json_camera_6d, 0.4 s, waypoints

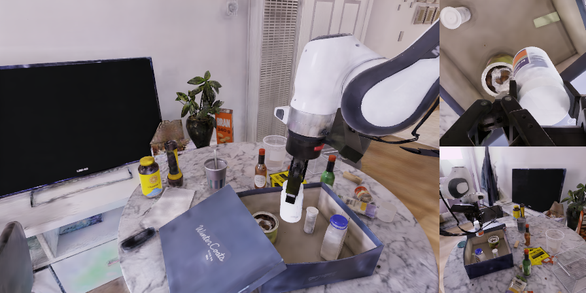R 178 113 555, -4 88 47, -42 41 -81, 50. Camera 583, -2 -90 -44
{"arm": {"position": [0.178, 0.113, 0.555], "rotation": [0.905, 0.228, -0.358, -0.423, 0.413, -0.806], "gripper": 0.050}}

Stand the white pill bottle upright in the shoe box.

{"arm": {"position": [0.207, 0.130, 0.585], "rotation": [0.882, 0.281, -0.377, -0.465, 0.404, -0.787], "gripper": 0.011}}
